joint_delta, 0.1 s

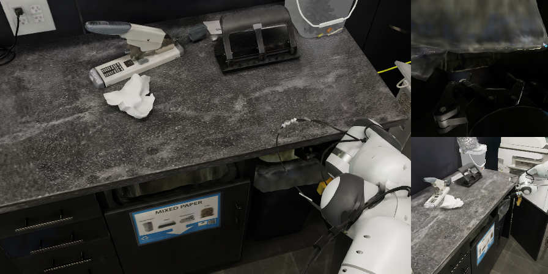R joints -61 73 18 -70 97 145 -134, 621 -538 -148, 90 -5 -43, 13 98 17, 88. Camera -7 204 1036, 53 -31 -79, -51 -86 0

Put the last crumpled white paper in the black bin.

R495484499474495499506499
